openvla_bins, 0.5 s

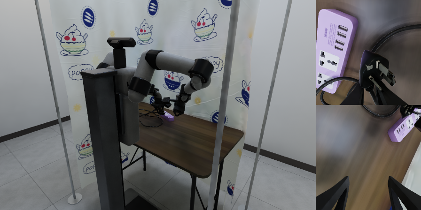R 127 46 1254, -13 61 78, 16 -76 62, 51. L 16 57 1475, 12 88 46, -65 42 -63, 16. Camera 628, 0 -94 -34

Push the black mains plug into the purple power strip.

128 128 128 128 128 128 147 128 128 128 128 129 127 0
